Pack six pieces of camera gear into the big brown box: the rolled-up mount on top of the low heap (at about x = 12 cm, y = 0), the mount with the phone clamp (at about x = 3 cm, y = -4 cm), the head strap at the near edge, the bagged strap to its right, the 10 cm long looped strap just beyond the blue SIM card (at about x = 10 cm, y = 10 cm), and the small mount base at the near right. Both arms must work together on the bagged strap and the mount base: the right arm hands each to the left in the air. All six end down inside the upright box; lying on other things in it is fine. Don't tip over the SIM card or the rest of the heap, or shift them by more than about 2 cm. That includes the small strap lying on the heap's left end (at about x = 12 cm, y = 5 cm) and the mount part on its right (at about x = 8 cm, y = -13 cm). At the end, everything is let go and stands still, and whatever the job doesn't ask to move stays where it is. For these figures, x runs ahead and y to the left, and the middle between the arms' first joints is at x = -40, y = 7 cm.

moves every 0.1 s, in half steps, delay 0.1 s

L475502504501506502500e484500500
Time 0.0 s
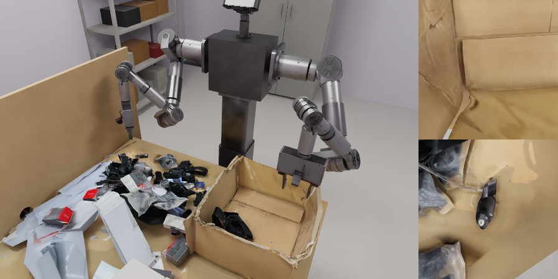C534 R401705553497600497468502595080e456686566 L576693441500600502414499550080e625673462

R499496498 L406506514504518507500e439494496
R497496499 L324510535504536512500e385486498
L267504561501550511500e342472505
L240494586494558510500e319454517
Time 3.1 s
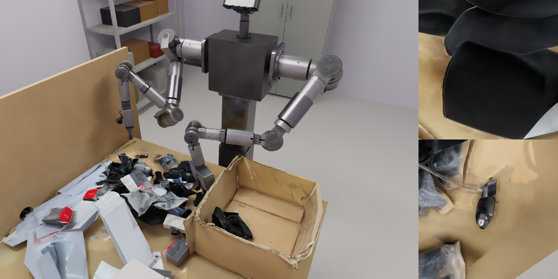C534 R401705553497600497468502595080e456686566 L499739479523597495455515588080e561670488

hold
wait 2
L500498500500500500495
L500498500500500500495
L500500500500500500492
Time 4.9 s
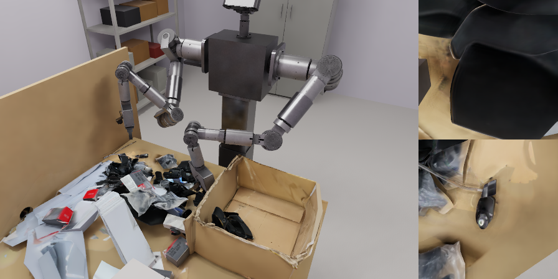C534 R401705553497600497468502595080e456686566 L499739479523597496455515588055e560669488

L500476500
L498472501
L497472499e498506508
L499472498e497508511
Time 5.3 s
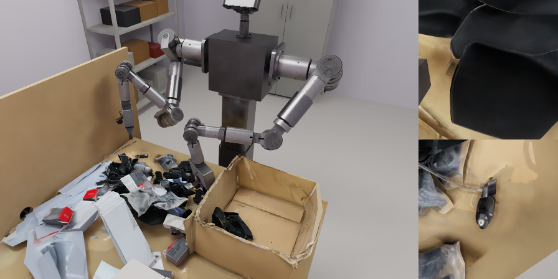C534 R401705553497600497468502595080e456686566 L499734479523597495455515588055e560668488

L498474505
L499472503
L497484499
L497496499
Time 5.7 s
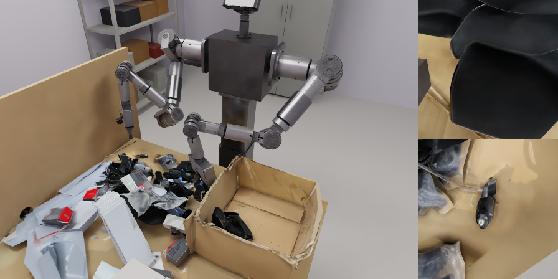C534 R401705553497600497468502595080e456686566 L499729480523597496455515588055e559668489

hold
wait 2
L499482498504504503500e504496491
L495434491512514510500e510480472
L492374484520526521500e516458453
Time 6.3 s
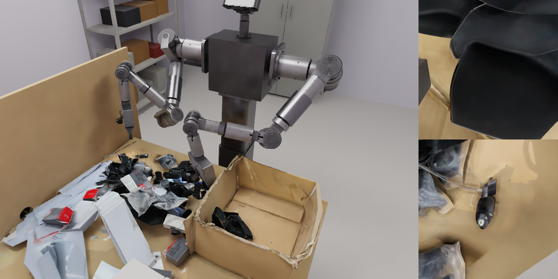C534 R401705553497600497468502595080e456686566 L498725480521598498458511590055e559666487

L498322474522540529500e523438436
L510288472519552535500e525422432
L527278474512556539500e529418435
L539296479502554538500e529422444
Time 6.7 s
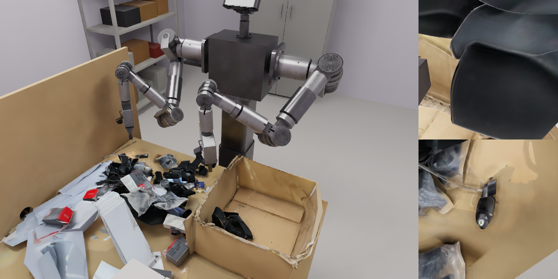C534 R401705553497600497468502595080e456686566 L499687478502599511492489599055e564655476

L542340480494544531500e525434457
L528400489493528522500e518458474
L512460493498510508500e508482489
L503492496
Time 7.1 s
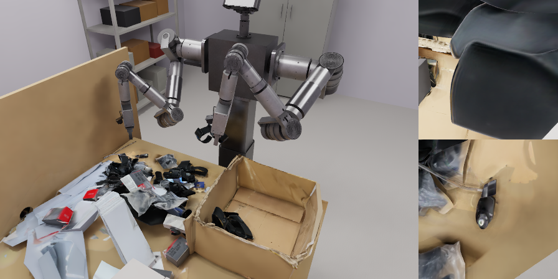C534 R401705553497600497468502595080e456686566 L506658475486598511522492597055e568643468

hold
hold
hold
L502508492498500501500e507506496
L509532470495502503500e530520484
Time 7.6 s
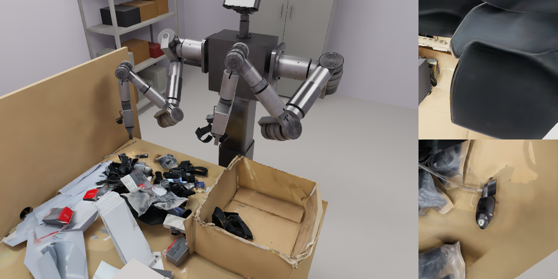C534 R401705553497600497468502595080e456686566 L506658474486598511523492597055e570644467

L524564442491506505500e561538470
L544596417486508503500e593556462
L566622403482512500500e622564460
L590640400478520498500e646566463
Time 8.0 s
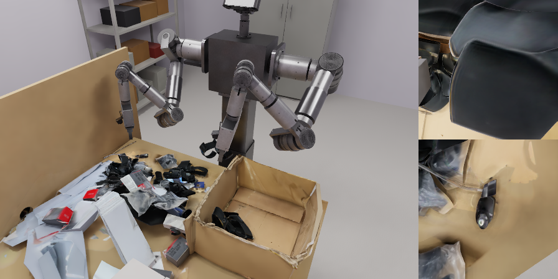C534 R401705553497600497468502595080e456686566 L511673461482598504530501596055e584651461

L611654407477526494500e665564473
L632660421478530489500e676554486
L646658443481536485500e678538498
L657650464482540483500e675524509
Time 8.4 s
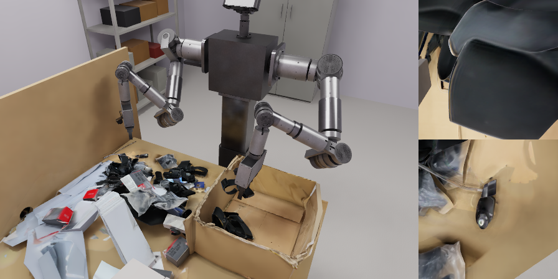C534 R401705553497600497468502595080e456686566 L533703444484598491552516584055e616663457

L655630485486542482500e661506516
L645612504492540481500e640494521
L624588516495534482500e611486520
L595562517498526488500e582484518
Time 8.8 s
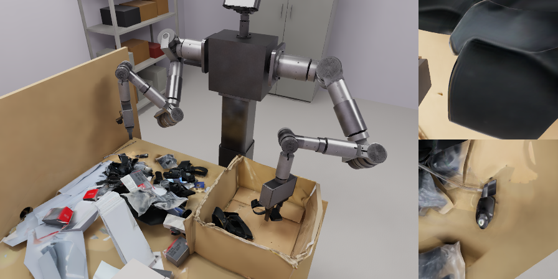C534 R401705553497600497468502595080e456686566 L561728442490598485577517561055e646664459

L559536514501514493500e550488512
L526514506e518494504
L507504501
hold
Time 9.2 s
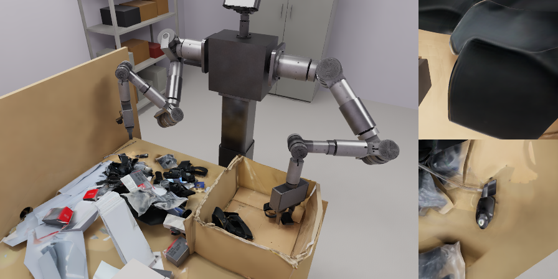C534 R401705553497600497468502595080e456686566 L571735444493599486584514553055e656662461

hold
hold
L502500499500500500515
L500500500500500500515
hold
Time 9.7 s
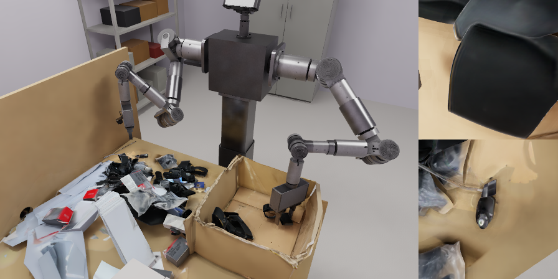C534 R401705553497600497468502595080e456686566 L571735444493599485584514553067e656662461

hold
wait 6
L503492496504486495500e484502495
L504472495518454488500e449504484
L494448506529438482500e422502476
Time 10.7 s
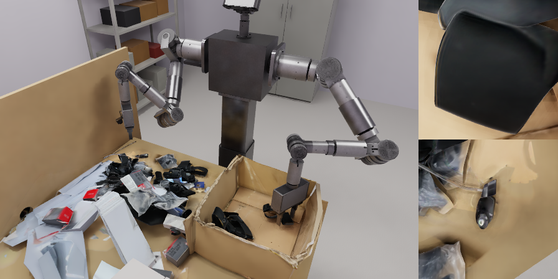C534 R401705553497600497468502595080e456686566 L574734444499599489578507562069e654662461

L483448511525454487500e431500480
L479470502508482498500e466498491
L490492498
hold
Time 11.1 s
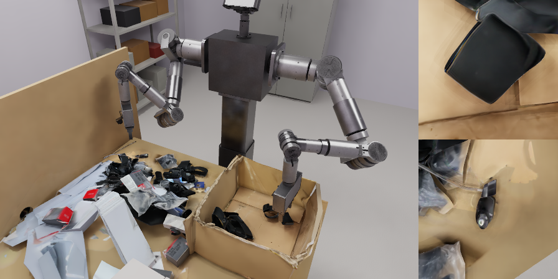C534 R401705553497600497468502595080e456686566 L572726445507600503559493581069e642662457

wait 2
L468488499498496505500e483502498
L385456498493488522500e437506493
L297410506489480540500e383508490
L247368523491478550500e347500493
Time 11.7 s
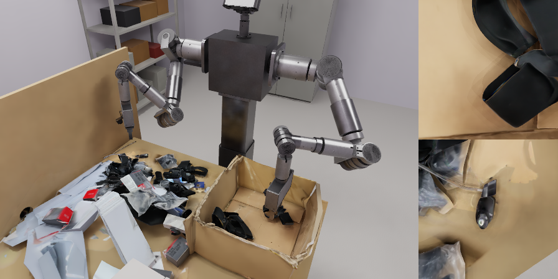C534 R401705553497600497468502595080e456686566 L556720445497600500552502585069e634663457

L244344543496480552500e335486502
L287350555499484546500e354478507
L366394546500490530500e405480510
L445454525501498511500e457490505
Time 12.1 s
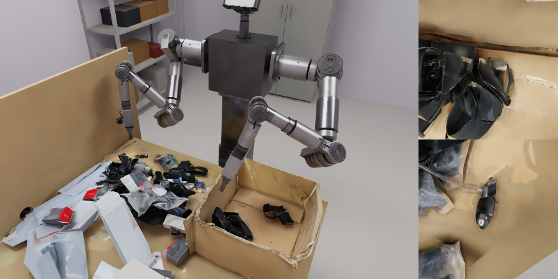C534 R401705553497600497468502595080e456686566 L509692453465593494534519592069e606661457

L488490507
hold
hold
hold
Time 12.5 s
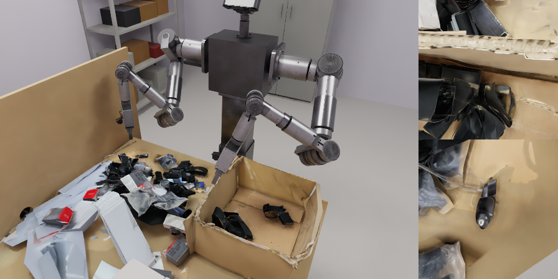C534 R401705553497600497468502595080e456686566 L505688454462592493533520592069e600661458

L475516513503500501500e484510508
L417552549509500504500e443530533
L360586595516500505500e400548560
L338600629518500504500e379550583
L353586633514502504500e389540586
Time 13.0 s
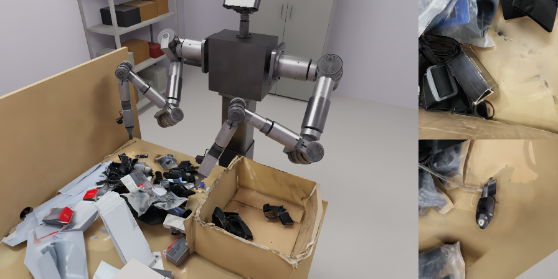C534 R401705553497600497468502595080e456686566 L485700466459591499531514594069e589666465

L404554601508504502500e426524562
L460518548e468508529
L491502514
hold
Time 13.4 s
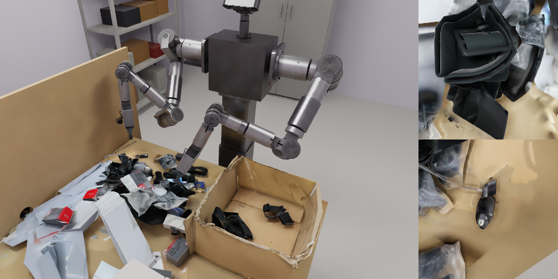C534 R401705553497600497468502595080e456686566 L468710483458591505533510594069e574671476

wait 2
L495510498501498497500e495500503
L485534497499498494500e480496513
L476560497496498488500e465492523
L476572497495496482500e454488529
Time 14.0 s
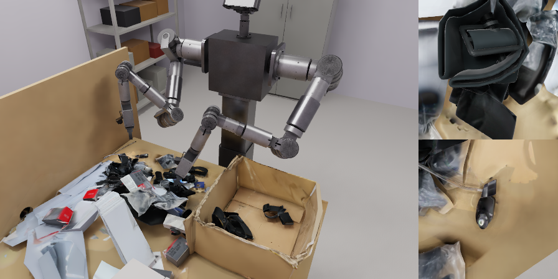C534 R401705553497600497468502595080e456686566 L466715481461592504531510595069e572670478

L480564497494498485500e457488530
L488542499497500490500e472492520
L495516503e487496509
hold
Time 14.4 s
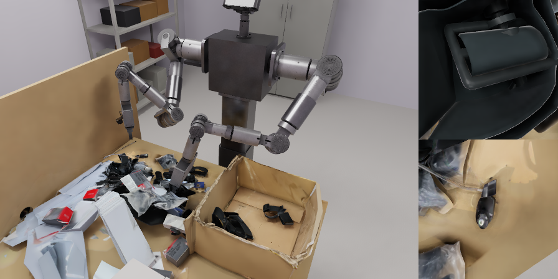C534 R401705553497600497468502595080e456686566 L463727480470595500530510595069e565669482

hold
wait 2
L500500500500500500494
L500500500500500500494
L500500500500500500487
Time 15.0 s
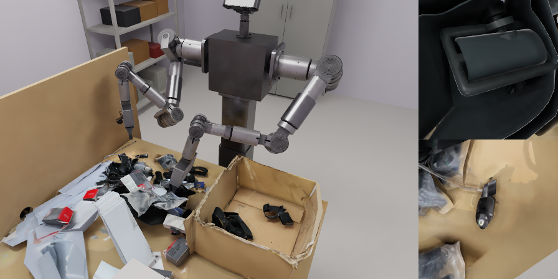C534 R401705553497600497468502595080e456686566 L463727481470595500531509595065e565669483

L500500500500500500487
L500500500500500500487
L500500500500500500487
L500500500500500500487
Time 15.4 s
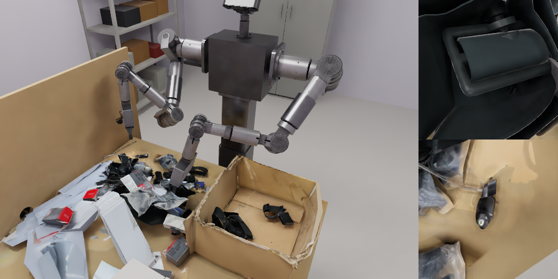C534 R401705553497600497468502595080e456686566 L463727481470595500531509595048e565669483

L500500500500500500487
L500500500500500500487
L500500500500500500494
L500500500500500500494
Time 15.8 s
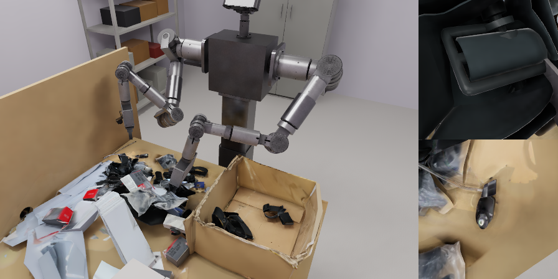C534 R401705553497600497468502595080e456686566 L463727481470595500531509595045e565669483

L500488504500500500494
L502476508500500500504
L500472509
L500474509e491508516
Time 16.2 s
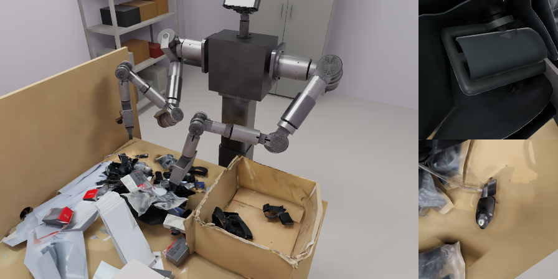C534 R401705553497600497468502595080e456686566 L463724481470595500531510595045e564668483

L498474510e490510519
L497474515
L499472512
L499480507
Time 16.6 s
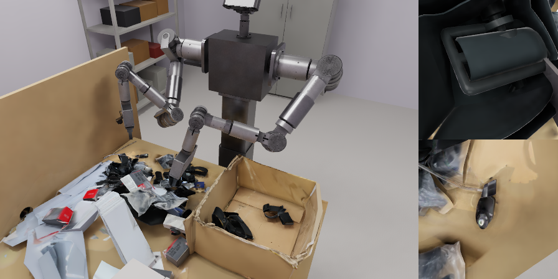C534 R401705553497600497468502595080e456686566 L463719484470595500531510595045e563669485

L499492503
hold
hold
hold
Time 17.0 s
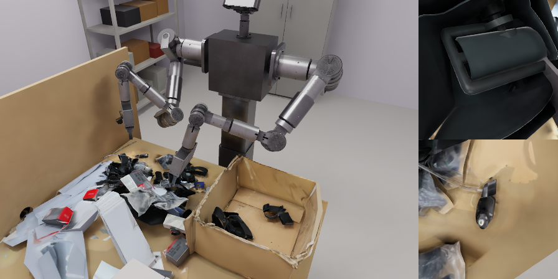C534 R401705553497600497468502595080e456686566 L463717484470595500531510595045e563668484

L506492499500496500500e502500499
L523474497506492499500e511502492
L545450492513486500500e522504482
L568430482515478499500e533506473
L589412475514476501500e542506469
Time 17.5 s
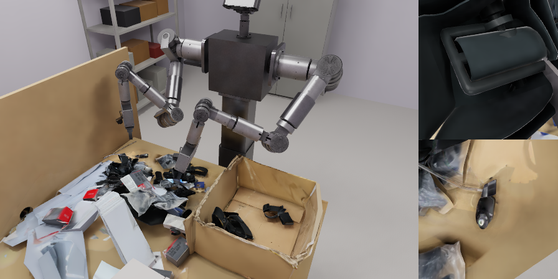C534 R401705553497600497468502595080e456686566 L470709484471595504523503597044e566669482

L611404466513474500500e549508465
L624400461510472502500e551506464
L635404455505472502500e554504465
L637414454501472502500e553504467
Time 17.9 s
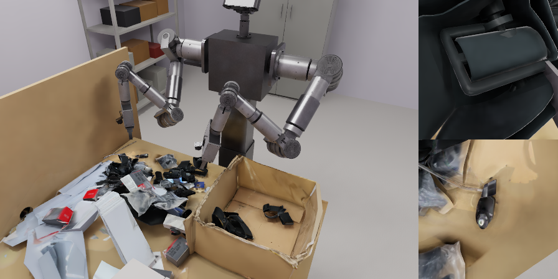C534 R401705553497600497468502595080e456686566 L495688478470595507502493600044e575670475

L631430457496474502500e548502472
L616448463495478503500e544502477
L590462473495484503500e534502484
L554478483496490502500e519500490
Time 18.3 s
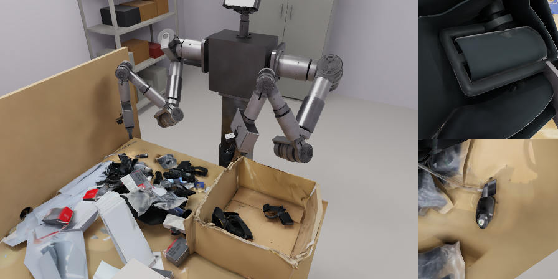C534 R401705553497600497468502595080e456686566 L521675470469595500484495599044e584670470

L519492492e507500496
L504500498
hold
hold
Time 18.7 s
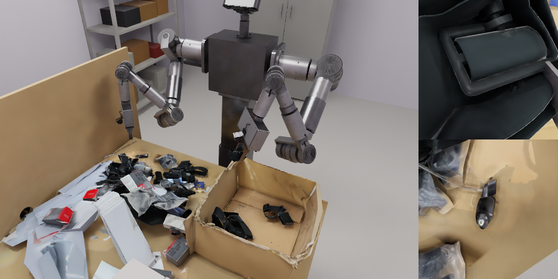C534 R401705553497600497468502595080e456686566 L526673468468595498481495598044e587671469

hold
L499514494500498500500e507508501
L497554481502490499500e532534508
L500608466501482497500e563562516
L512654455497480495500e592582528
L529682453494480492500e608588540
